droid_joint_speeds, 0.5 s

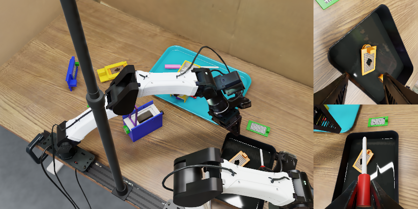R joints -61 77 55 -71 -47 -71, 206 -371 182, 63 36 -69, 24 -93 -27, 15. L joints -49 140 129 -51 24 -30, 332 -232 124, -3 -59 -81, -43 -72 54, 44. Camera -259 -285 1067, 48 29 -83, 51 -86 -1

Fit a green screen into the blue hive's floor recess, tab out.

[0.00, 0.00, 0.00, 0.00, 0.00, 0.00, 1.00, 0.14, -0.19, -0.17, -0.29, -0.04, 0.36, 0.50]
